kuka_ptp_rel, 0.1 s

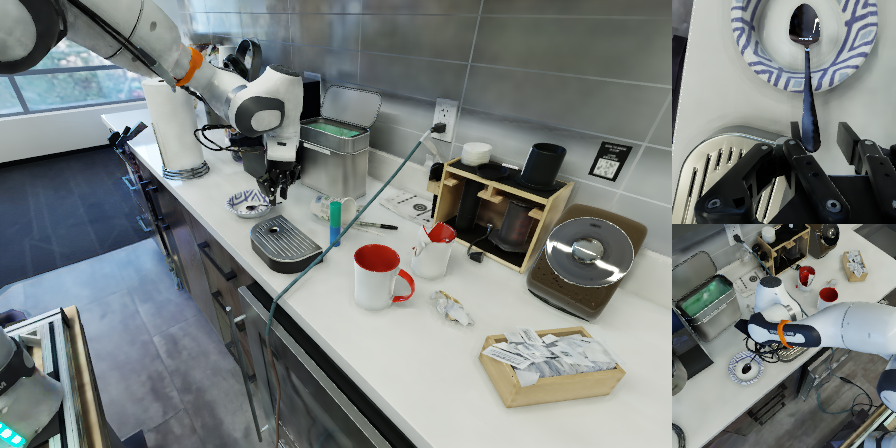R joints 0 21 10 -106 10 128 79, 625 147 78, -3 21 -98, 97 24 3, 39. Camera 241 -588 511, 53 66 -54, 78 -62 1

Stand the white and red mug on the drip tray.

PTP_REL {A1 -0.63, A2 -0.77, A3 -0.02, A4 0.73, A5 -0.69, A6 -1.75, A7 -1.66}
GRIP(39.4)
